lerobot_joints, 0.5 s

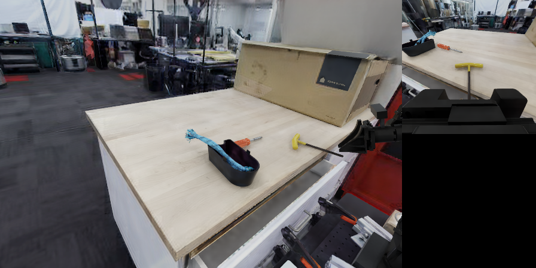R joints -66 114 86 -67 -65 -95, 268 -274 35, 82 40 -42, 44 -90 -1, 34. Camera 98 558 393, 69 -55 -48, -59 -80 8
{"j1.pos": -66.4, "j2.pos": 114.3, "j3.pos": 86.1, "j4.pos": -67.4, "j5.pos": -65.2, "j6.pos": -95.4, "grip.pos": 46}

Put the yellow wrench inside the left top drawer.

{"j1.pos": -65.2, "j2.pos": 114.8, "j3.pos": 84.0, "j4.pos": -61.7, "j5.pos": -65.4, "j6.pos": -92.5, "grip.pos": 47}
